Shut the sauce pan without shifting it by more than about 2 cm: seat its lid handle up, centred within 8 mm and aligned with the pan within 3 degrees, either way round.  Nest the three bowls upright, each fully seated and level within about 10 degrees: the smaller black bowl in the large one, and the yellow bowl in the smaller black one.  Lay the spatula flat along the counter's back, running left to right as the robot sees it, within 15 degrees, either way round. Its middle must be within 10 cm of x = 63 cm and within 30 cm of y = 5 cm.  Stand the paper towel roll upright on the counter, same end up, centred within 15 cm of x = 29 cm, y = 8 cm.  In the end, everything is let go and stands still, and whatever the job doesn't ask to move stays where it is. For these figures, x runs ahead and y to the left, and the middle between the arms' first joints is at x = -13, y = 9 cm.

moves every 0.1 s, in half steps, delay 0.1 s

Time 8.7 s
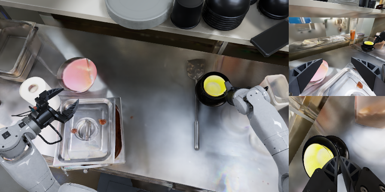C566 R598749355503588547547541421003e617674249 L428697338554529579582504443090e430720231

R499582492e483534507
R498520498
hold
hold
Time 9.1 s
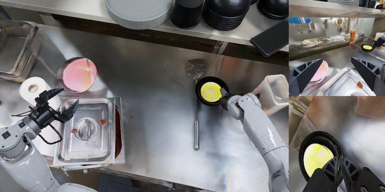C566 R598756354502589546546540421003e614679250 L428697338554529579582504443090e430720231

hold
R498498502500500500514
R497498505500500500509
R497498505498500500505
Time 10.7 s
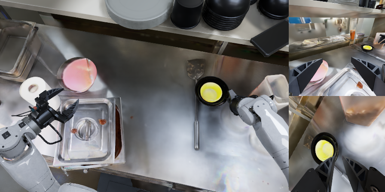C566 R600731338502589546547540421022e625668234 L428697338554529579582504443090e430720231

R523446431
R528448422500502500506
R531448418
R520470448
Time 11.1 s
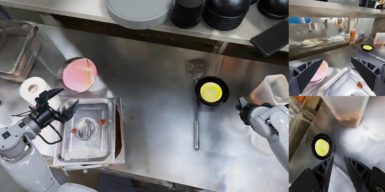C566 R604722325502589546546540421028e628664224 L428697338554529579582504443090e430720231

R507490481
R499502494
R499502496
R499502496
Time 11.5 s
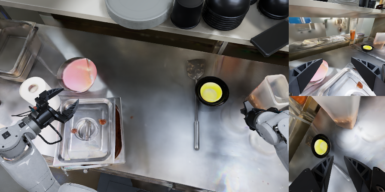C566 R605720323502589546546540421028e629662219 L428697338554529579582504443090e431720232

R499502496
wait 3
L503504504e502500502
L510516513500502500500e507504507
L522534525498506502500e513506516
L539548538499510504500e520508525
L558560547499514504500e528510534
L580572556499518506500e537512541
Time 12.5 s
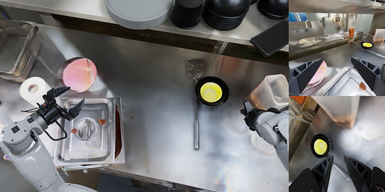C566 R605720323502589546546540421028e629662218 L435707344558532575578506437090e434722236

L603580560500524510500e542512546
L632582561502530512500e547510553
L658582559505536515500e552506556
L681578551507542519500e554502560
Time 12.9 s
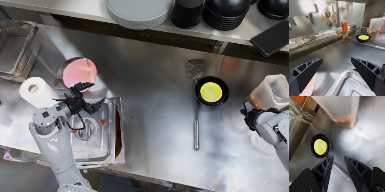C566 R605720323502589546546540421028e629662218 L459726356568539562562514423090e443723245

L703570540510550525500e559498565
L717562523515556528500e562492567
L726550507521560531500e564486567
L723542490526564536500e565482564
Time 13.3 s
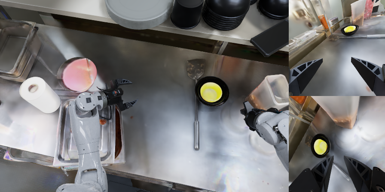C566 R605720323502589546546540421028e629662218 L500741360577550539524533409090e454722257

L716534473531570540500e565476564
L700528461535572539500e565470562
L679526454539572540500e562466557
L654526450541572542500e559464551
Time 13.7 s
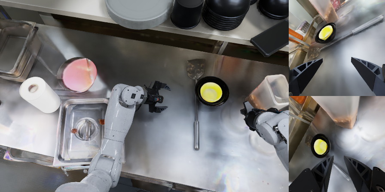C566 R605720323502589546546540421028e629662218 L543751351571570512459554426090e468716270

L626522451544570544500e554460546
L598520457544566544500e551460540
L574518468541560542500e546460535
L553516479537556539500e542462532
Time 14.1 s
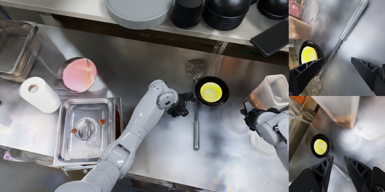C566 R605720323502589546546540421028e629662218 L560757343552585507421551466090e476710277

L537510488534550537500e537464526
L522506498530540532500e530470521
L516502501525532526500e525474516
L509500505519522519500e516482512
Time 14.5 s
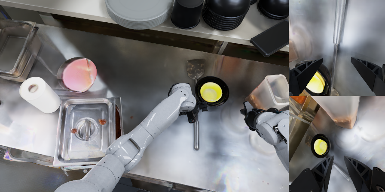C566 R605720323502589546546540421029e629662218 L564760341534593512406534501090e482704281

L507496503512514510500e509488507
L503498504505506505500e505494503
L501496504
L502496502
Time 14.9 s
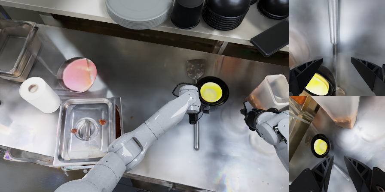C566 R605720323502589546546540421029e629662218 L565760342530594514405529508090e484702282

L502496502
L502496502
L502496502
hold
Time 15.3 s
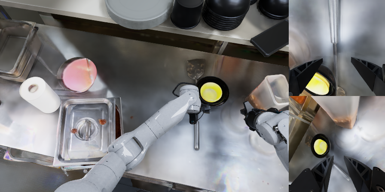C566 R605720323502589546546540421029e629662218 L565760342530594515405529509090e484702282

hold
hold
hold
L502504502500500500479
L503506504500500500479
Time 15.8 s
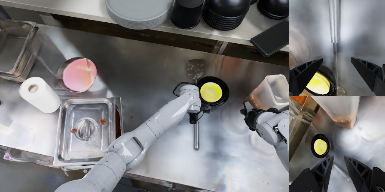C566 R605720323502589546546540421029e629662218 L565760342530594515405529509082e484702282

L505506503500500498488
L507506503
L504506501e494490515
L504506501500498500479e492488515
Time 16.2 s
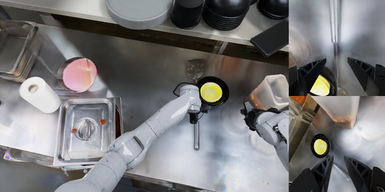C566 R605720323502589546546540421029e629662218 L567761342531594514405530509066e485701283

L498506511502498502478
L499508508500498502487
L501508506
L505506503
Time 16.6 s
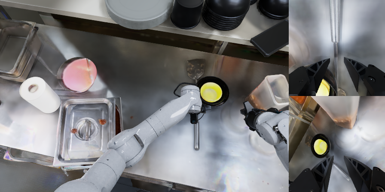C566 R605720323502589546546540421029e629662218 L567762343530594515405529508049e485700285

L505506503
L505506503500500498479
L505508503500500498479
L503508504500500500488
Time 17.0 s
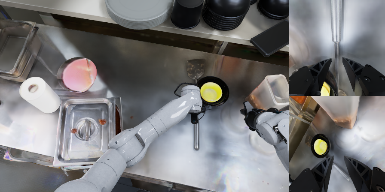C566 R605720323502589546546540421029e629662218 L568764344531594515405530508031e485698285

L502508502e498490511
L504508501e498490511
L497508509
L497508507
